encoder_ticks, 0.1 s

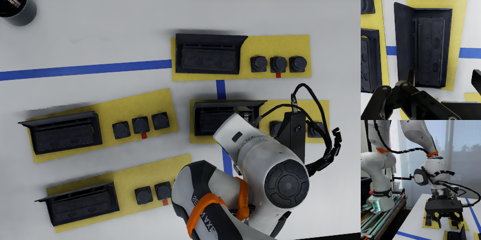R joints -15 13 5 -153 22 180 -120, 453 -112 123, 25 -1 -97, -97 7 -25, 80. Camera 458 72 966, 5 -7 -100, -11 -99 6
1874,2196,2099,306,2304,4094,687,80

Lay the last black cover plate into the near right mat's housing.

1874,2199,2100,310,2304,4095,688,80
